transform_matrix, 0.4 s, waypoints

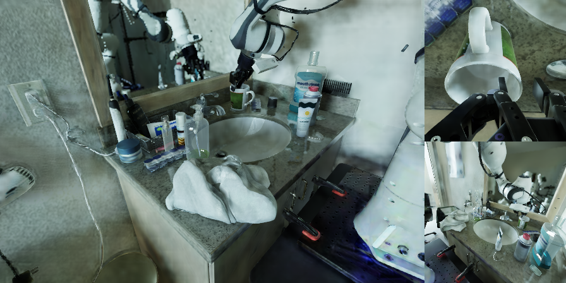R 665 -243 115, 42 -4 -91, 3 100 -3, 36. Camera 65 528 396, 61 -62 -50, -72 -69 -2
matrix: -0.907 0.032 0.420 0.665 0.016 0.999 -0.041 -0.243 -0.421 -0.031 -0.907 0.115; gripper: 0.036

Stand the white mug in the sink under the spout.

matrix: -0.905 0.028 0.425 0.677 0.013 0.999 -0.038 -0.242 -0.426 -0.029 -0.904 0.092
